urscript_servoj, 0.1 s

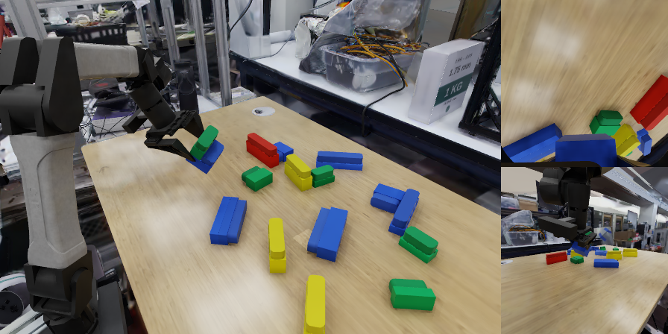R joints 53 111 95 -63 20 -74, 317 257 131, 39 -7 -92, 77 58 28, 60. Camera 161 -406 514, 34 76 -55, 90 -43 -5
servoj([0.9249, 1.9333, 1.6631, -1.1074, 0.3554, -1.2859])
rq_move(49)

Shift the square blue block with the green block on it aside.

servoj([1.0446, 1.9963, 1.6306, -1.1105, 0.4801, -1.3274])
rq_move(192)
